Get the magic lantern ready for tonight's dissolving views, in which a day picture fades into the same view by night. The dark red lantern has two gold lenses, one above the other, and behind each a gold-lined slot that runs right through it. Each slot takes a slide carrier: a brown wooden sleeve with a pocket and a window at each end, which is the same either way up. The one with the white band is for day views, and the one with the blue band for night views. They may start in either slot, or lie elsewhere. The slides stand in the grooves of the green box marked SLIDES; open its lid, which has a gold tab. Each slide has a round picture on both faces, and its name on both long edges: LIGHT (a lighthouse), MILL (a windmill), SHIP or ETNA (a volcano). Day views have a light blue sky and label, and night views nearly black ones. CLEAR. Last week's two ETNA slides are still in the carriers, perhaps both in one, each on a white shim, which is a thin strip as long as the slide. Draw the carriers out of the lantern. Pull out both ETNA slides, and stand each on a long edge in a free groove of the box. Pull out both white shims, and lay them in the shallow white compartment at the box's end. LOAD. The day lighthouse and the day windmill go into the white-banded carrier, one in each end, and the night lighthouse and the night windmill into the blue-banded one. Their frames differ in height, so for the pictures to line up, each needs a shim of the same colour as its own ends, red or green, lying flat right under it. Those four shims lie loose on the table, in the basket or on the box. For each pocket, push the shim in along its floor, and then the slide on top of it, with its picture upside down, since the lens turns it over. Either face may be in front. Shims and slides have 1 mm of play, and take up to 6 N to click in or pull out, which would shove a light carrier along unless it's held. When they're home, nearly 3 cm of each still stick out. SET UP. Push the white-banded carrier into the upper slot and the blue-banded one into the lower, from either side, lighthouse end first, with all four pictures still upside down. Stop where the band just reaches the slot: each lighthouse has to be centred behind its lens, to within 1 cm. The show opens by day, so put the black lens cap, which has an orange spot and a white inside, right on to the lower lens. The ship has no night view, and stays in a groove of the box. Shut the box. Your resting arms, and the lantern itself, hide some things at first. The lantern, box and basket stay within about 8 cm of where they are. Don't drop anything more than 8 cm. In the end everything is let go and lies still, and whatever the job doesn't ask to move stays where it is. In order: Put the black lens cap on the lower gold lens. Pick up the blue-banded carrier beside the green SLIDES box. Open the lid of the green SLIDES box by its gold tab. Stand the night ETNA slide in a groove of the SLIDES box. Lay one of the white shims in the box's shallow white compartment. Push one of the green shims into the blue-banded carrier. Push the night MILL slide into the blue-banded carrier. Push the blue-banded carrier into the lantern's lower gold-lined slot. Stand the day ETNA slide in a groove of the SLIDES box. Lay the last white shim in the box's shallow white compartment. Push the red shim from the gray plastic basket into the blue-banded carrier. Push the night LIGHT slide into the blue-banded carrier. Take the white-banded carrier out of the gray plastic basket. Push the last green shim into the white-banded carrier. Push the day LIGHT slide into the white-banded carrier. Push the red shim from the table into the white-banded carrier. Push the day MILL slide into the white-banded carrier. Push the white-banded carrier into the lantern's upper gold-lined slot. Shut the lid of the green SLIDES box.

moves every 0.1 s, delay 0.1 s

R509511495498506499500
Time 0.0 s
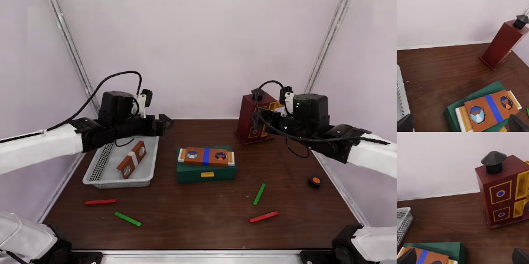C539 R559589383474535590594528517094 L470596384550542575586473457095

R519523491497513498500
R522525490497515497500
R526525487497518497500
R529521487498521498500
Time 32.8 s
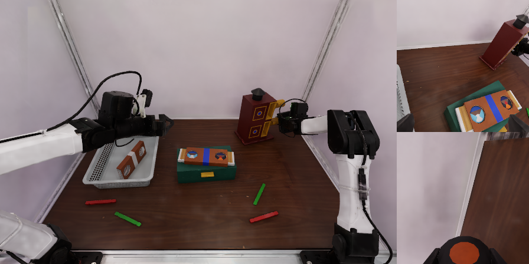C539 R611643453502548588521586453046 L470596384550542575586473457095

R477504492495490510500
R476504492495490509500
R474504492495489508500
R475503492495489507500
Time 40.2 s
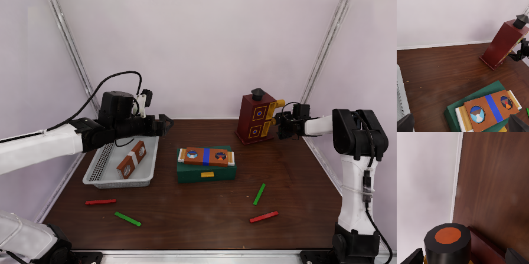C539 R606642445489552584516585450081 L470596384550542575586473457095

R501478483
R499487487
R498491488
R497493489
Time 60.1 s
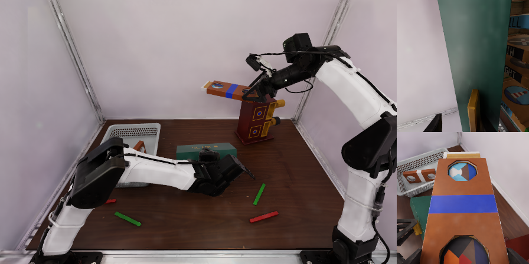C539 R544575400427558535543499590079 L506623379488524596491596475038

L505456539500504490500
L505461541500505490500
L505466543500505490500
L506472541500505491500
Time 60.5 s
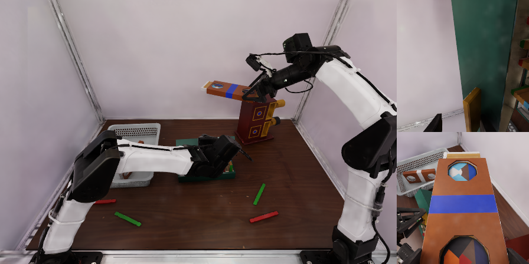C539 R544575400427558535543499590079 L505615390488524596493597475038

L507478537501505492500
L510482531501505493500
L513486520502505493500
L513487517502505493500
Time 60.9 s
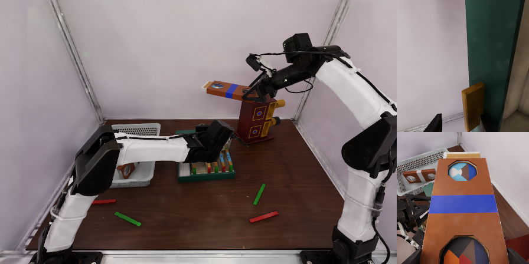C539 R544575400427558535543499590079 L503613399487525596494596474038

L512488515502505493500
L512488516502505492500
L511489517501504492500
L511489517501504492500
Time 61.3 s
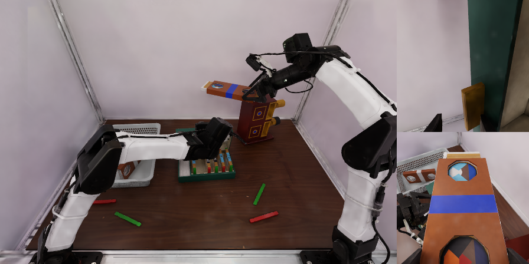C539 R544575400427558535543499590079 L503612402488525596494596474038

L511489516501504492500
L510490515501504493500
L510490512501504493500
L511490509501504494500
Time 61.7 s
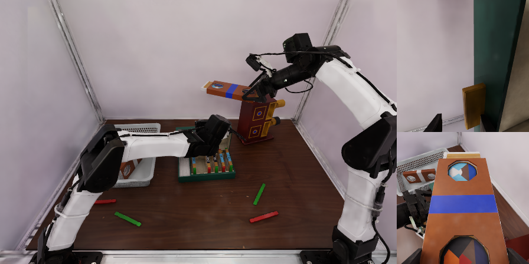C539 R544575401427558535543499590079 L503613405487525596496597474038

L511490507501505494500
L511490506501505494500
L511490506501505494500
L511490506501504493500
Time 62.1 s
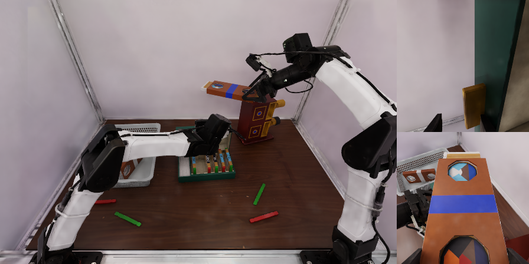C539 R544575401427558535543499590079 L503613405488525596495597474038

L510490505502504494500
L508491504502503495500
L504493502502501496500
L501494501
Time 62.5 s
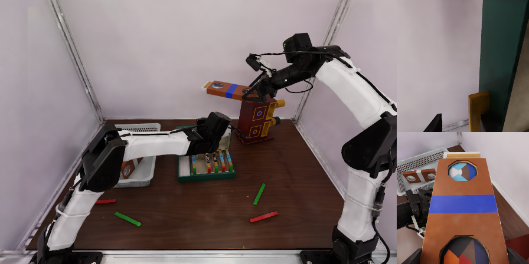C539 R544575401427558535543499590079 L506611407492525596498597475038

L500495500
L499496500
L499498500
L498499500
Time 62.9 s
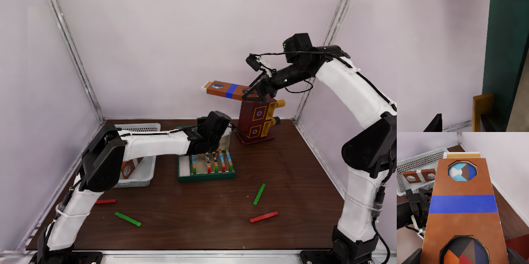C539 R544575401427558535543499590079 L506611407493525597500597475038

L498499500
hold
hold
hold
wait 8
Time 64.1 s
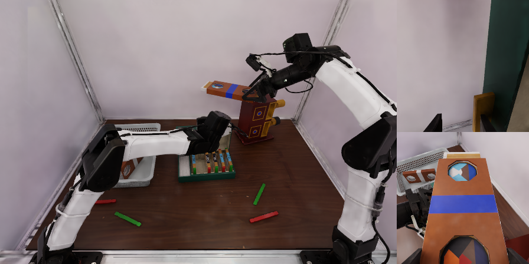C539 R544575401427558535543499590079 L506610407492524597500597476038

hold
L498496485499500498500
L496493471498499496500
L495492465498499495500
L484491459496499493500
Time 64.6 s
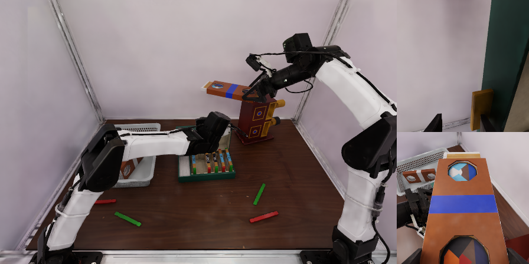C539 R544575401427558535543499590079 L504611405490525596503597475038

L478491455494501490500
L468495455492501489500
L475497467493501491500
L477502468492501490505
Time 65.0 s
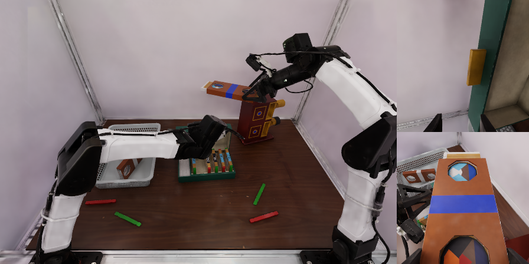C539 R544575401427558535543499590079 L496607394491529595512595472038

L478509467490502489505
L471517460487503490500
L480512467489504492500
L482508467487504487500
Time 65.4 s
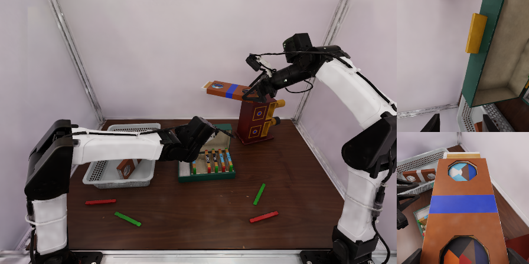C539 R544575401427558535543499590079 L487609387492536593522591466043

L483511466485503483500
L480519465481503481500
L480519466480502479500
L486519471479502477500
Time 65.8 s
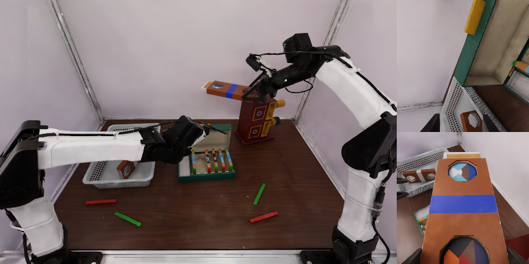C539 R544575401427558535543499590079 L482608380501546589539582457043

L488521474478502477500
L489524478478502477505
L492524478478502477505
L494523477478502476500
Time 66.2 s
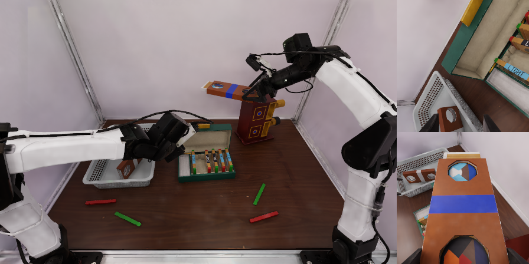C539 R544575401427558535543499590079 L478611376512558581557563447047

L497520478478502476500
L497519478478503475500
L498518478479503475500
L499518477479503475500
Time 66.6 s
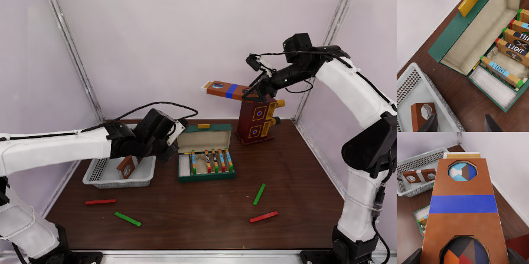C539 R544575401427558535543499590079 L475614373524566571570539440047

L501515477480503474500
L502513481484503478500
L502511484488503483500
L502509486491504488500
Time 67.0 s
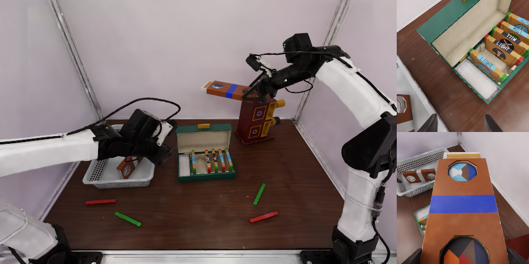C539 R544575401427558535543499590079 L473618370536570562577515438047

L502508488492504491500
L499508489493503492500
L499508489494503493500
L500508489495503495500
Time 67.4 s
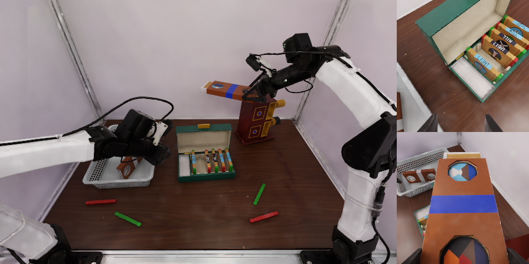C539 R544575401427558535543499590079 L471619370540570560579507439047

L503506489496504496500
L504505490497504497500
L504505490497504498500
L503505491498504498500
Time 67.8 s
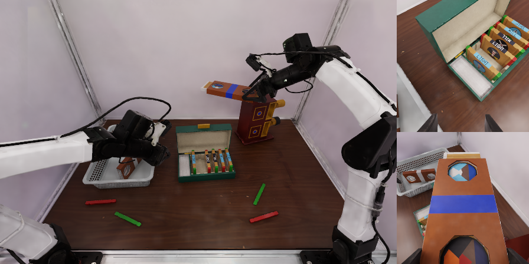C539 R544575401427558535543499590079 L471619369541570558579505439047

L503504492498503499500
L502503494499503499500
L502501497
L502501498
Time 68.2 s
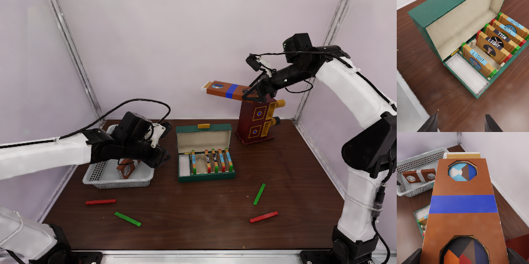C539 R544575401427558535543499590079 L472620367544570556577503437047

hold
hold
hold
R496508497506496500490 L501485500500503494500
R491516493512492499490 L502470501500505488500
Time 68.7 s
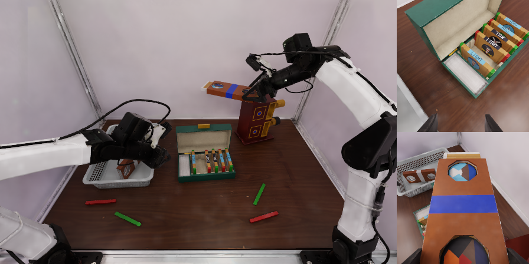C539 R544575401427558535543499590079 L472620367545570555577502436047

R490515491514491500490 L502466501500505486500
R486504488522487501490 L504468503501506482505
R480492488531484503490 L508473503501509479505
R477493485535482503490 L510480504501510475505
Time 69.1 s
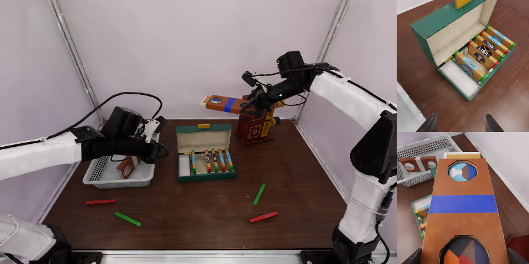C539 R543589398427559533537493593079 L472612367557562553573490433052

R475497483535480503490 L510488502501511473500
R474498485535479504490 L512491501500512472500
R473500486535479504490 L513488501501513471500
R474500485535478504490 L514484503503513469500
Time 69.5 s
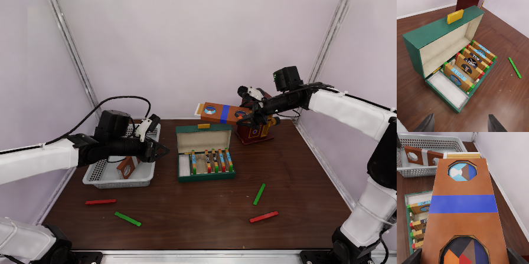C539 R538597394422553534521472594079 L473612368574548548564473428054

R473499484536478504490 L514486503503513469500
R473497483536478505490 L515490503502513470500
R474497482536478505490 L514490504502513470500
R474498481536478505490 L522486507502511474500
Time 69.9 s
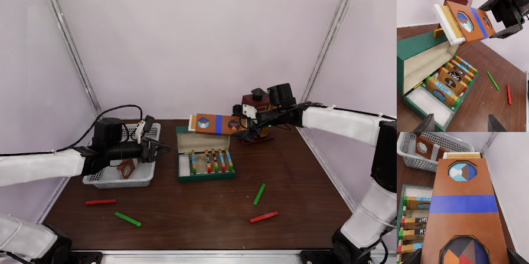C539 R532607390417546531505451587079 L476612369588526540548458423054

R475498481535478505490 L529483510503509477500
R480491485528483505490 L525482508504506484500
R482493486526484504490 L516482505504504489500
R483497487524485504490 L509481503504503493500
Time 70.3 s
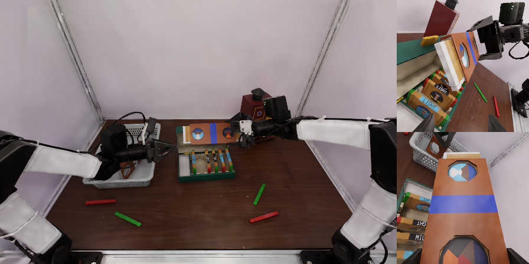C539 R527609386412538528494432573079 L482612371593512535536451421054

R483504486521485503490 L505484503503502495500
R486505487515488502490 L505490504502501497500
R487506489513489502490 L504492504
R489506490512491502490 L504495504
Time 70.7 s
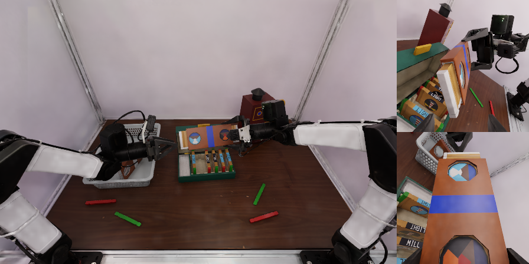C539 R524611384409533526488421560079 L482608371594507535533452419054

R489507489511491502490 L503499503
R489509489509491501490 L502502501
R489508489509491501490 L501503500
R490507489509491501490 L501502499
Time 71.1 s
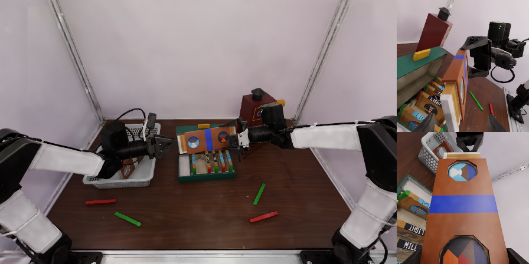C539 R522613383408532524485417553079 L483608372594506534533452418054

R490508489508492501490
R492506489506493501490
R493504491504494501490
R495502492503495501490
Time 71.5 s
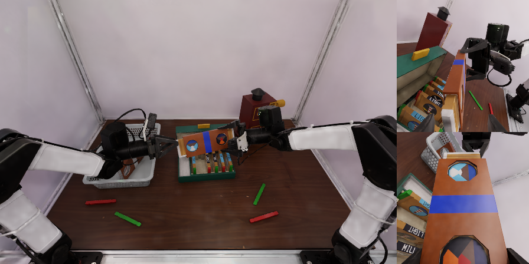C539 R521614382407531522483414548079 L483608372594506534533452418054

R495502493502495501490
R495502493501496501490
R495502493501496501490
R496502493500497501490
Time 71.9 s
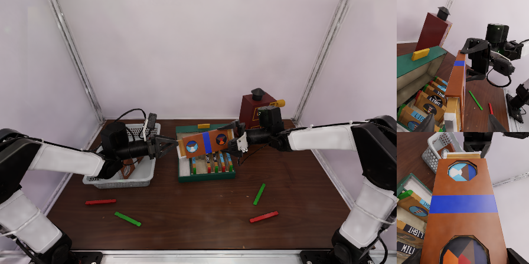C539 R521614382407530521483413546079 L483608372594506534533452418054

R497502495
R499502497
hold
hold
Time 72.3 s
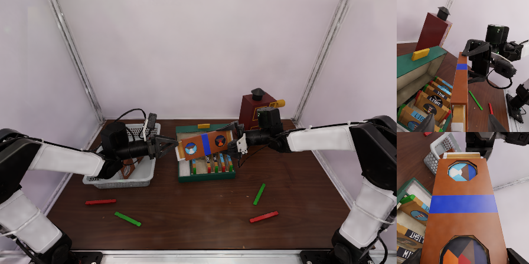C539 R520615380406529519482413546079 L483608372594506534533452418054

hold
L508501505
L517501510500499500500
L516500510
L517499510
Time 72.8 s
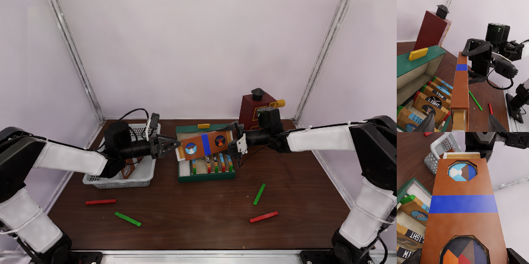C539 R520615380406529519482413546079 L487609373594507532531452418054

L514497510
L516496511
L512498508
L509499507500498499500
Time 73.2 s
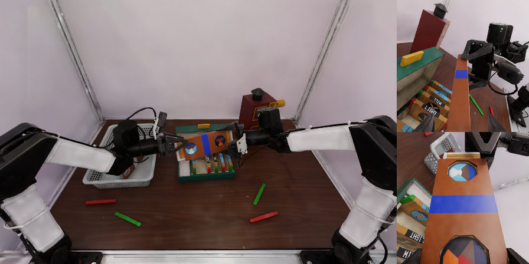C539 R520615380406529519482413546079 L492609375594506532531453418054

L507499506
L508497507500499498500
L509496506
L509495506
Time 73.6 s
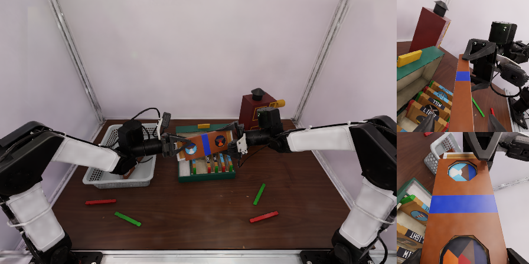C539 R520615380406529519482413546079 L495610376594507532532451418054

L509494505502500498500
L507493505
L504493504
L501493503
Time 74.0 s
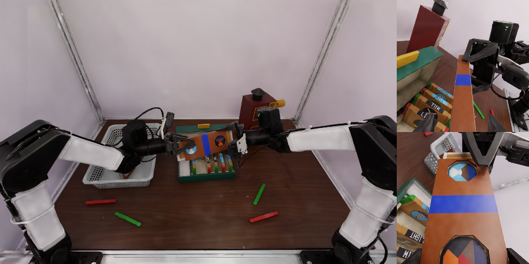C539 R520615380406529519482413546079 L497610377595507532531451418054

L500493502
L500493502
L501493502
L500493502
L500494502
L500496501
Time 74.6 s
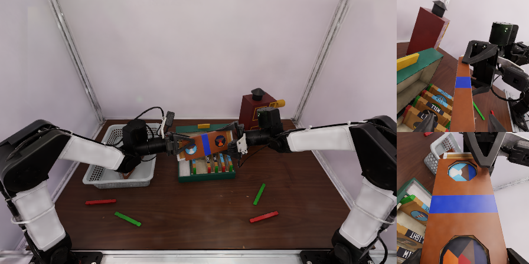C539 R520615380406529519482413546079 L497609377595506532531452418054

L500498501
hold
hold
hold
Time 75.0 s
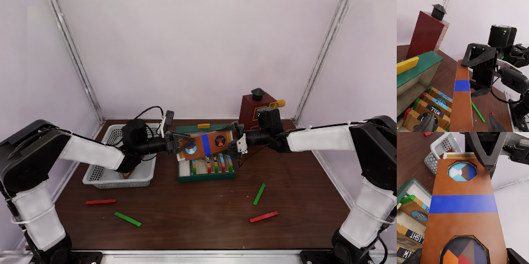C539 R520615380406529519482413546079 L497608377594505532531453418054

L500501500499500500460
L500501500499500500460
L500501500499500501461
L500501500500500501480
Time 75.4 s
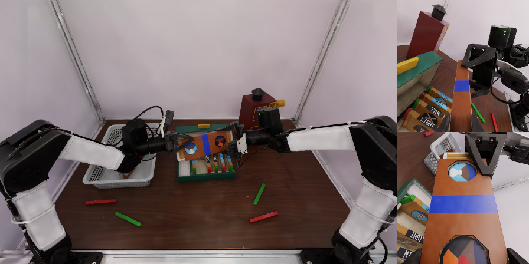C539 R520615380406529519482413546079 L497608377594505532531452418021

L500501500500500501480
L500501500500500501480
hold
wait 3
R500500500501500500517
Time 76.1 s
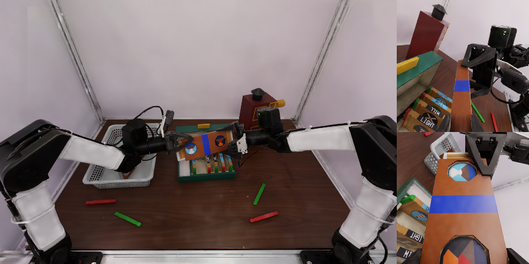C539 R520615380406529519482413546079 L497608377594505532531452418021

R500500500501500500517
R500500500501500500516
L500495499
R513502500500497500500 L500495499
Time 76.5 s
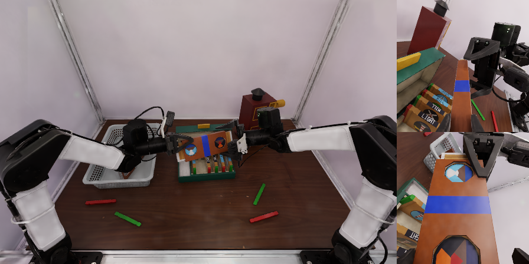C539 R520615380406529519482413546094 L497610377594507533532451419021

R526504501500495499500 L500495499
R538505504497495499500 L500495499
R546506507494497499500 L500495499
R541504504493497500500 L500494499
R531487498490498500500 L500494499
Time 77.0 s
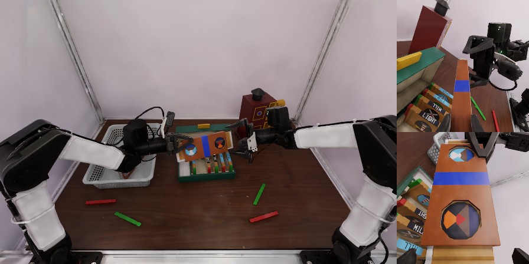C539 R533617385407531519482415550095 L497610377594508533532451419021

R523470494488499501500 L500494499
R514465493490499501500 L500494499
R504461488489500503489 L494497486506502498490
R496468482486500504489 L488500472510505499490
